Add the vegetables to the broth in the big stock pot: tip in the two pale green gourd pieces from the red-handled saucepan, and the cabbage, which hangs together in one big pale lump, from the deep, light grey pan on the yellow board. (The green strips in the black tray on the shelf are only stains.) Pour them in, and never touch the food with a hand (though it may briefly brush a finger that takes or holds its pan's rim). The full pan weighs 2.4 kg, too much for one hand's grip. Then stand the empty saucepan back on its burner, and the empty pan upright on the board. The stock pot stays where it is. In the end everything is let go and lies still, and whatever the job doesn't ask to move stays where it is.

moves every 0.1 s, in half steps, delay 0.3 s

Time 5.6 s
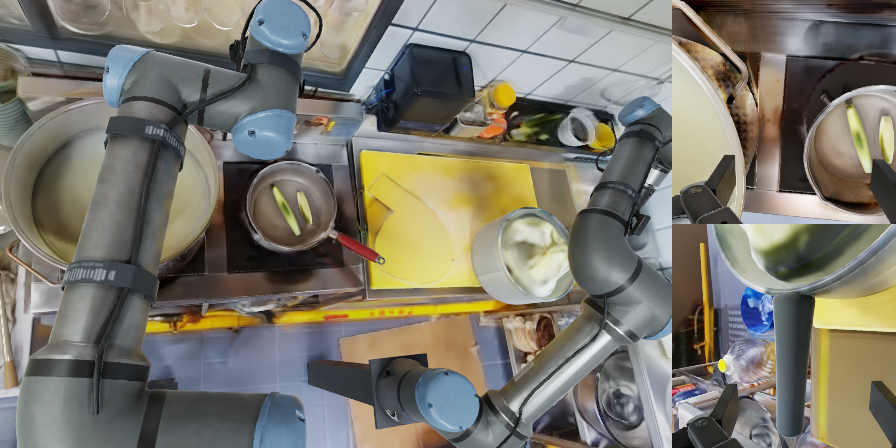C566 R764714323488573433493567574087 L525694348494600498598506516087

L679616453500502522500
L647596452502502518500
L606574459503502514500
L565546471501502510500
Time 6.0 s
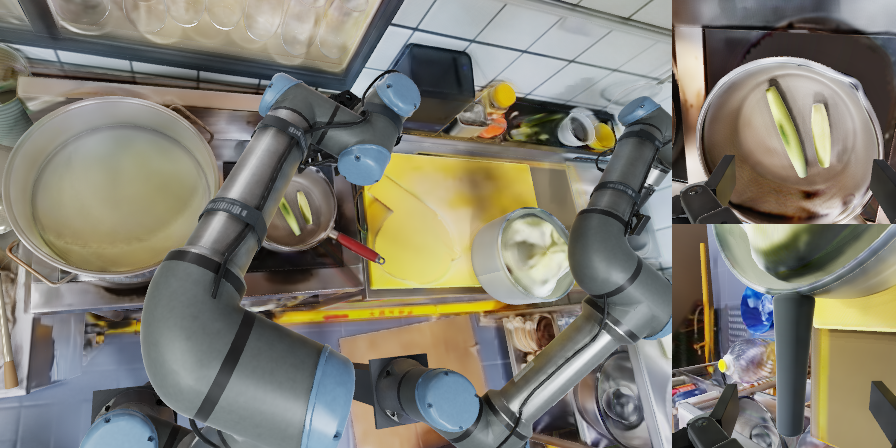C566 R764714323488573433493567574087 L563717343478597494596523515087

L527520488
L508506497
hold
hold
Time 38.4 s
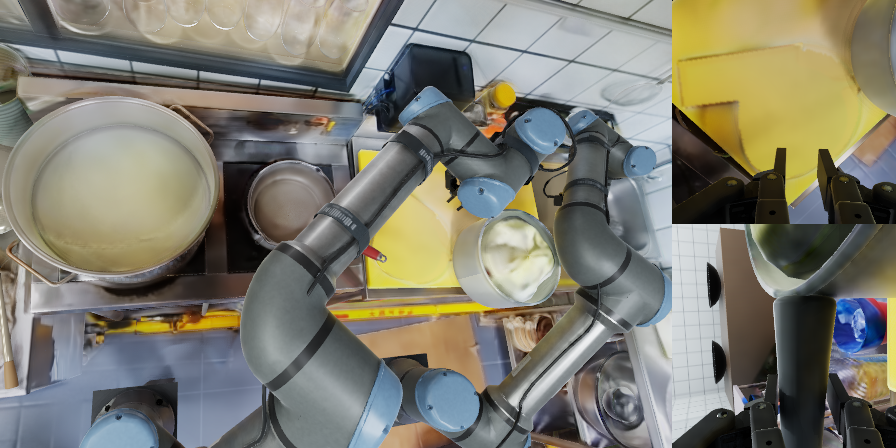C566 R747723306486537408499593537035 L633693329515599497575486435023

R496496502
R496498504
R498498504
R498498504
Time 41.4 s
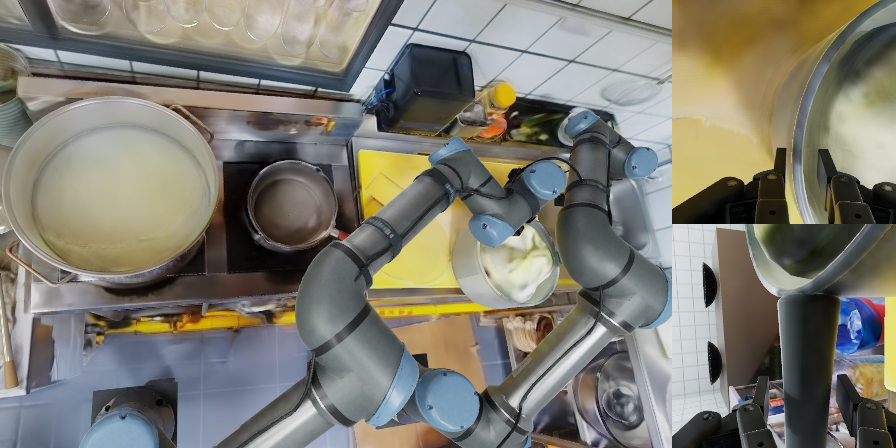C566 R746723305486538409499592539048 L673720326529596501577477440023

L502512498502500502500
L502512498
R498500500502500500500 L502514498
L502514500500500504500
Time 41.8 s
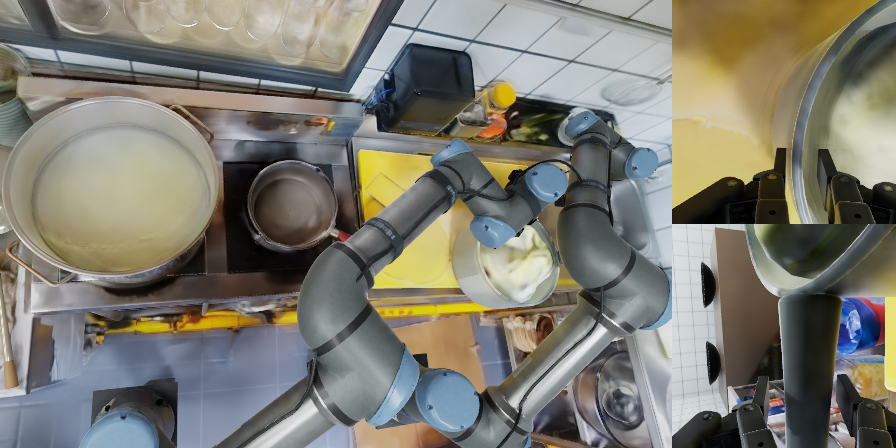C566 R746723305487539409499592539048 L674721326527596501577479440023

R498500498 L502514500
L502512498
L500512496502498502500
L500512498
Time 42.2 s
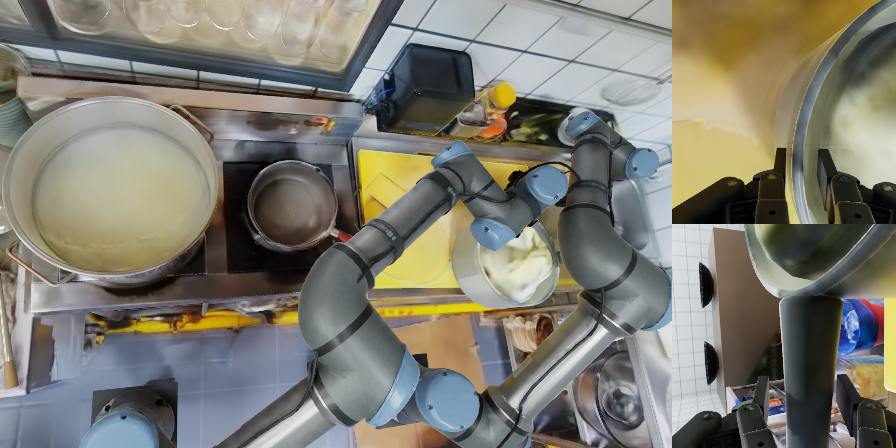C566 R746723305486540409499592540048 L674722327526597502577481440023

L500512498
R500498500502500500500 L502504500
L502506500502500502500
L502506498
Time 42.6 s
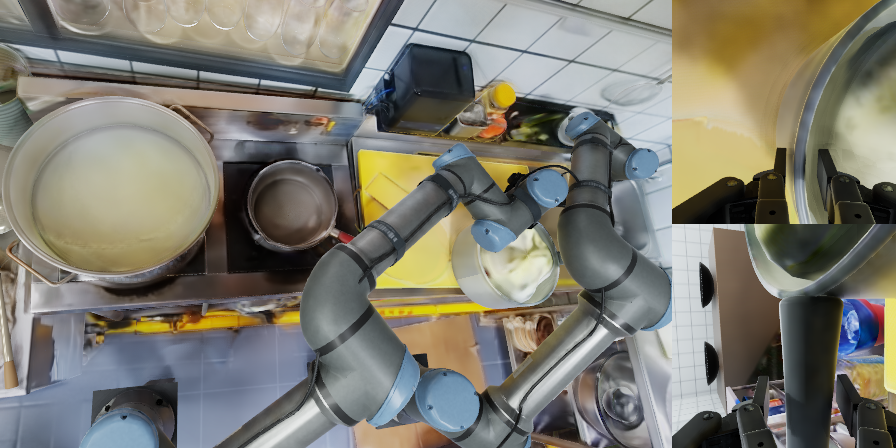C566 R746723305486540409499592540048 L674724326525597503578482440023

L502506498
L500506498
L500506498
L500506498
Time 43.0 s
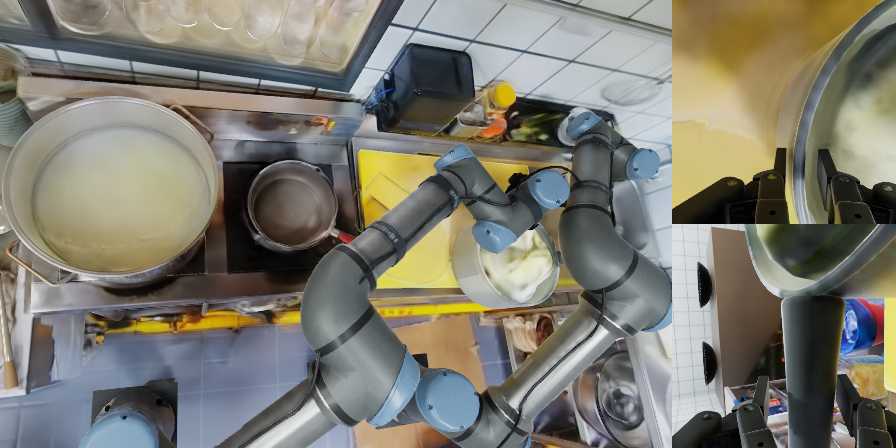C566 R746722305487540409499591541048 L674724326524597504578483440023

hold
hold
hold
hold
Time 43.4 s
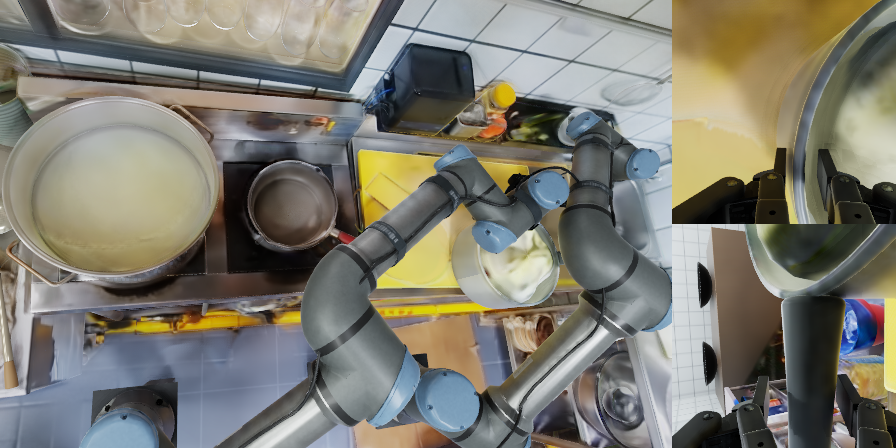C566 R746722305486540410499591541048 L674725326524597504578483440023

R502502500 L500500500500500500478
R504502500 L500500500500500500478
R506504501 L500500500500500500479
R506504503 L500498496498500498494
R506504503 L502498496498500498495
R504502502 L502498496498500500495
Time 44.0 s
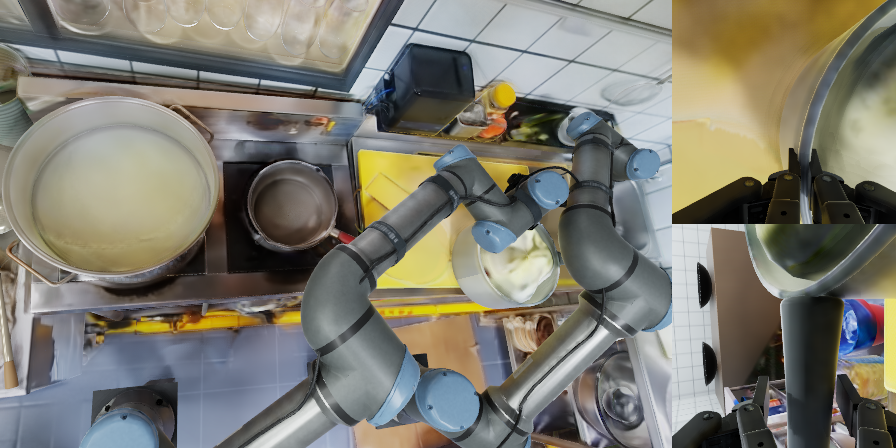C566 R747722305486541410499591541048 L674725327523597504578484440005

R504502500 L502498496498500500495
L502498496
L502498496
L502498496
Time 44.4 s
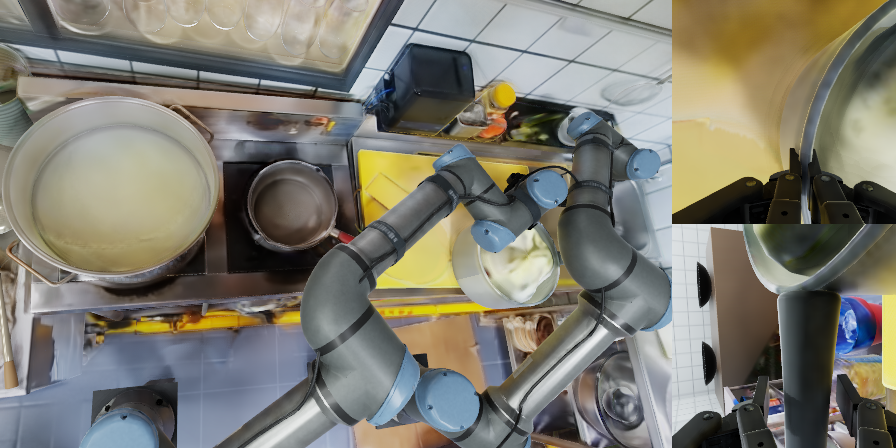C566 R747723305486540410499591541048 L674725327523597504579483440005

L502498496
L502498496
L502498496
L502498496
R500500500500498500460 L502498496
R500500500500498500460 L502498496
R498500500500498500460 L502498496
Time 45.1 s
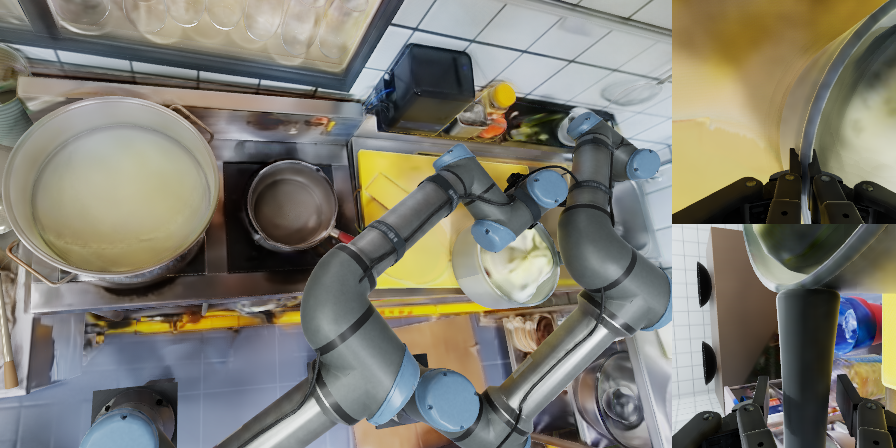C566 R747723305486540410499591541048 L674725327524597504579483440005

R498496502500500500464 L502498496
R498496502500500500464 L502498496
R498496502500500500464 L502498496
L502498496
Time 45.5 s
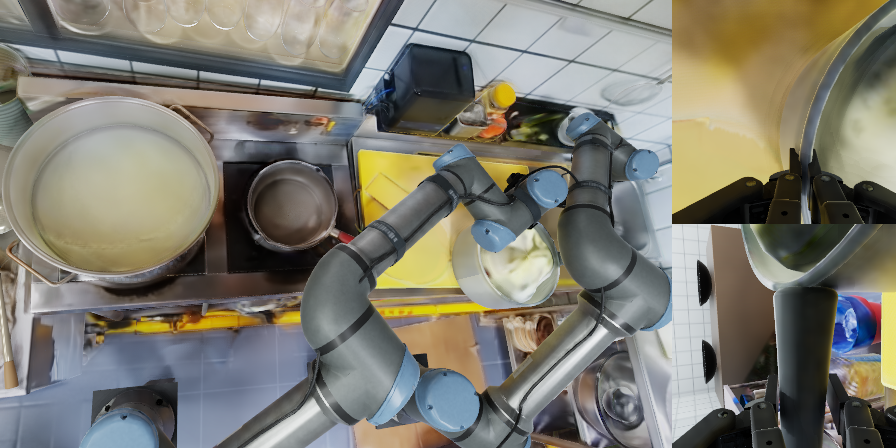C566 R748724305487540409498591541035 L674725327524597504578483440005

L502498496
L502498496
L502498496
R496494496502502500490 L500490500502504500495
R495488492504504500490 L500482504504506500495
R489478485510510501490 L497470510508510501495
R486472479512512501490 L497460512512512499496
R474466474516516501490 L491448515516516497496
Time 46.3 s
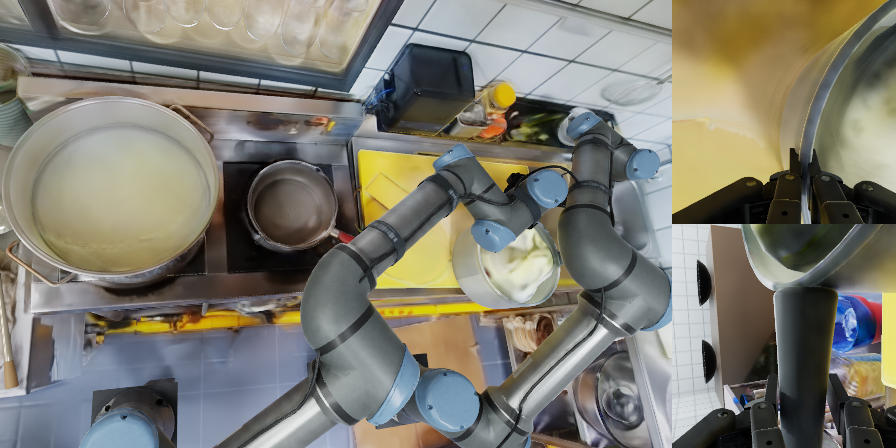C566 R747723305486541410499591542035 L673724327523597504578484439005

R466464471518518500490 L486436519520518498496
R454460470520520500490 L478428522522520496496
R448458473522520498490 L472426522522520496496
R440454479522518498490 L464424521523520494496
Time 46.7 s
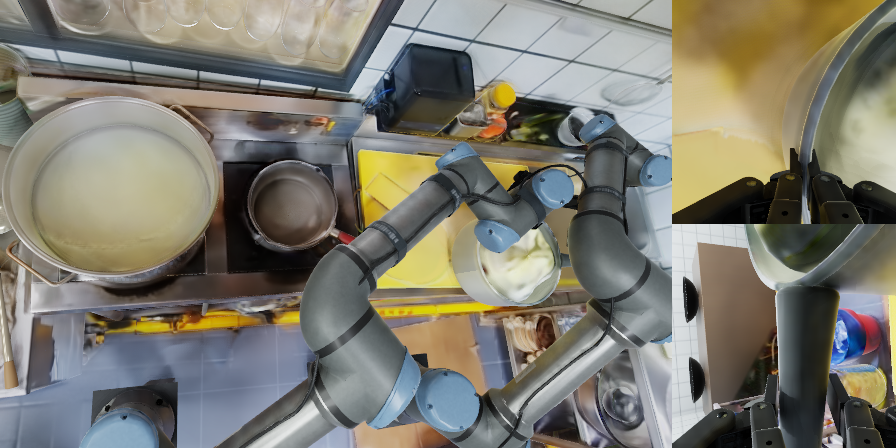C566 R743718301478549416503587550035 L672718329524597510572490431004

R437452485524518496490 L462420523525518492496
R430448494525514494490 L452416526527514492496
R428444502527512492490 L446412525527512490496
R429442514525506492490 L439412527525508490496
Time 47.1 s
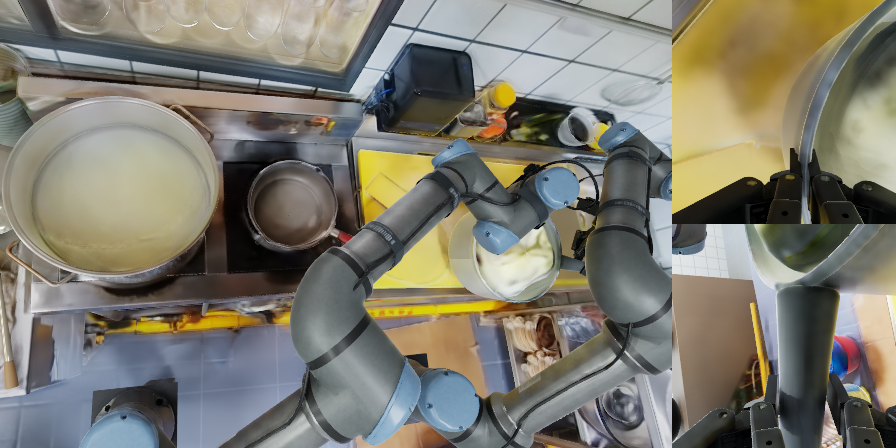C566 R735711297471559425510580559035 L667709333526595519564497423004

R430440520523504494490 L438412525523506490496
R431440528519500494490 L436414525521500492496
R431438528517500493490 L432414524519500492496
R429438530515498493490 L430418522517498491496
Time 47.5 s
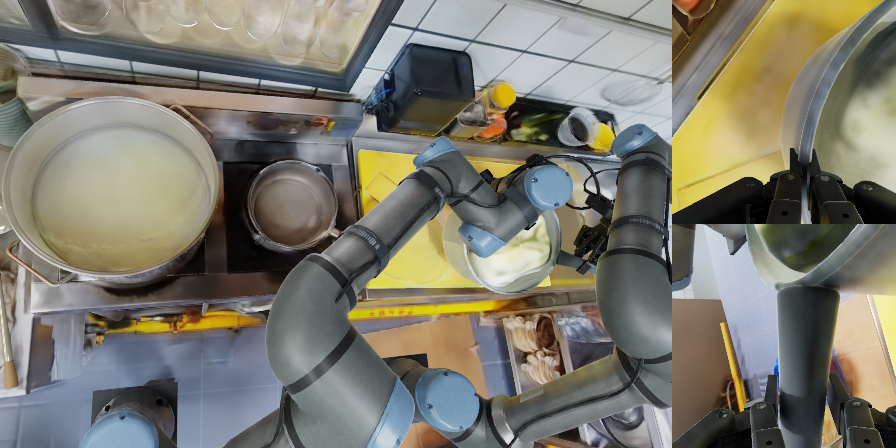C566 R723701298469571437517569570035 L657696337532590531559507419005

R429440530514498495490 L430420520515500491496
R427440528512498495490 L428420520513498493496
R427440528510498497490 L428422520513498493496
R426440524508498497490 L426422518510498495496
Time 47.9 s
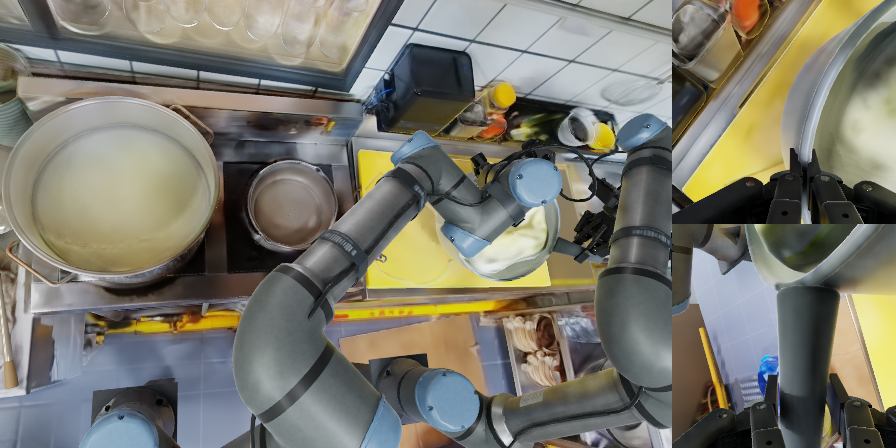C566 R709689304472579445520560577035 L642682342536584541560513421005

R426440524508498497490 L426424516508500495496
R422440521506498497490 L424424516506500495496
R422438521506500499490 L424426516506500495496
R422440519 L423426513506500497496
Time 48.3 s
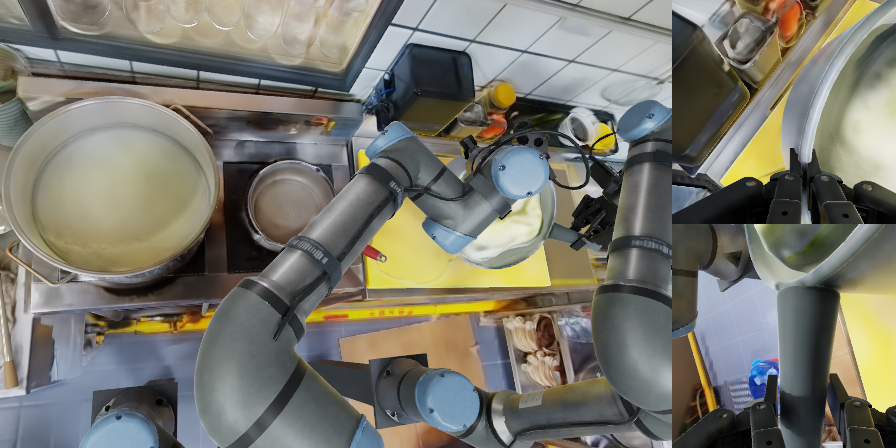C566 R696678308475583450520555581035 L629671346537580546561517422005

R422440517506500499490 L425426514506502497495
R429448514 L431436510
R437452511 L439442509
R453464508 L455454506
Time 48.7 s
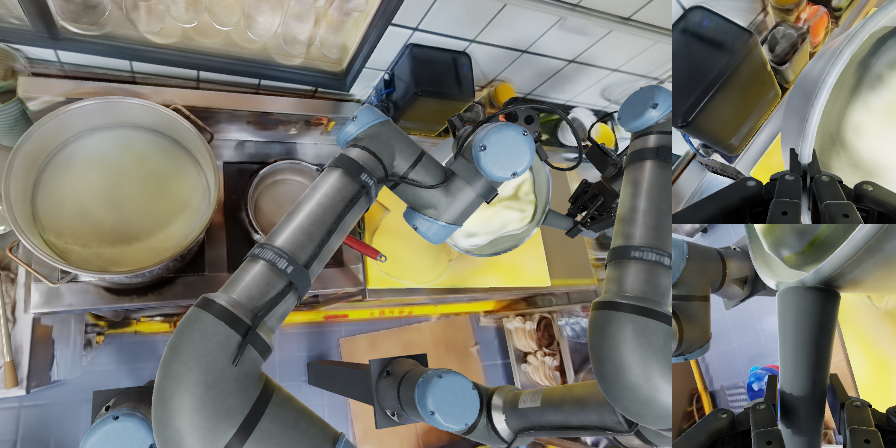C566 R682668311475584452520553582035 L615660349538579549561518423005

R463472505 L466462503
R480486502 L484476501
R490492501 L492482499
L500488498
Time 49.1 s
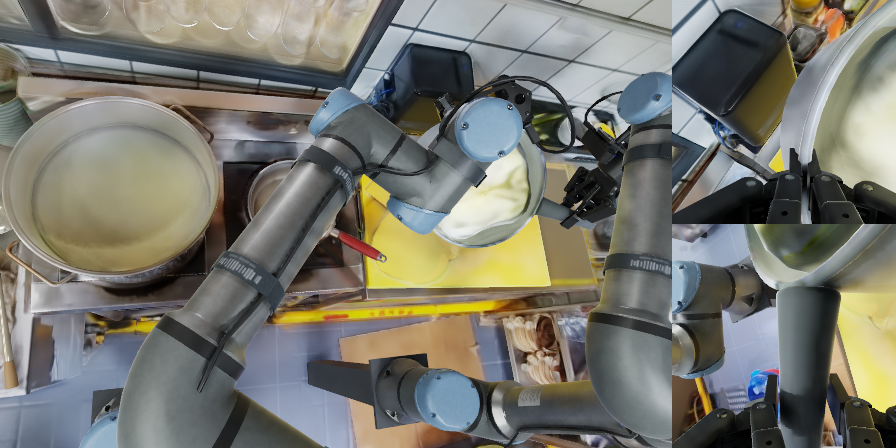C566 R673661313476585452521552583035 L606653351539578549561518423005

L500490498
L500490498
L500490498
L500488498
L500488498
R486502501502502502490 L490486501504502500495
R474506502502504504490 L482484502504504502495
R464508501503504506490 L474482504504504504495
R472506502504502504490 L478482502
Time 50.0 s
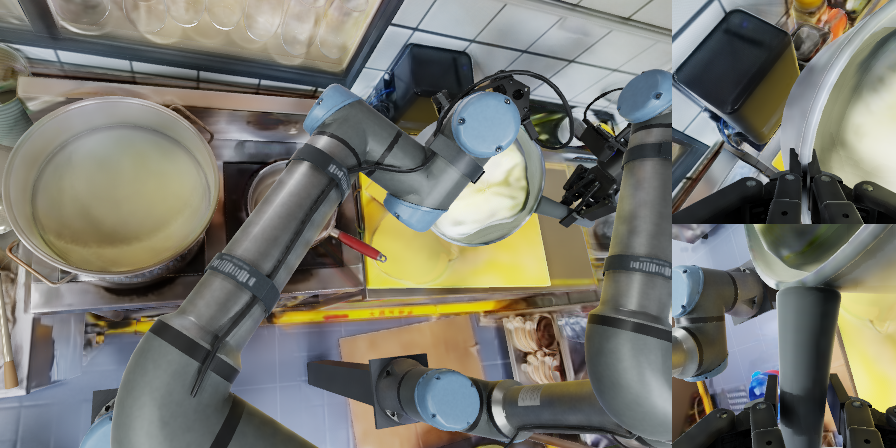C566 R672660313476585453521552583035 L605652351539578549561518423005

R472506502504502504490 L478482500504502504496
R468506501501502506490 L476480502504502504496
R464508499501504506490 L474482502504504504495
R464508501503502506490 L474482504504504504496
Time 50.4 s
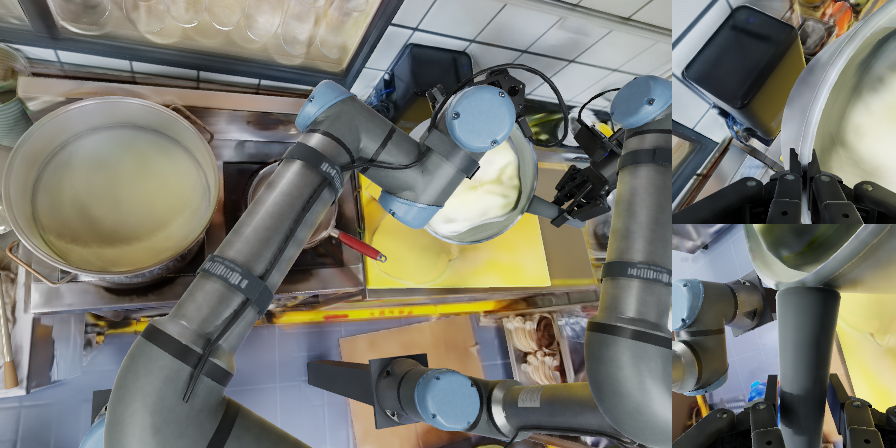C566 R667661313473585455521551583035 L601651352537579549559521422005

R466508501503502506490 L476480504504504504496
R466508501503502506490 L474480502504504504496
R464508501501504506490 L474480502504504504496
R476506500 L482484500
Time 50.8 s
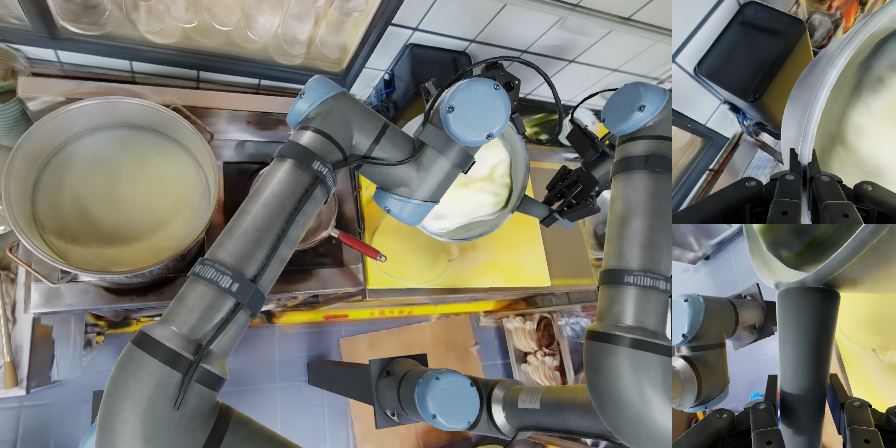C566 R661663313469584456520551583035 L596650353535579550557524421005

R476506502502502504490 L484484501504502502496
R474506502504502504490 L482482500504502502496
R466506501503502506490 L476480502504504504496
R466508501503502506490 L476482502504504504496
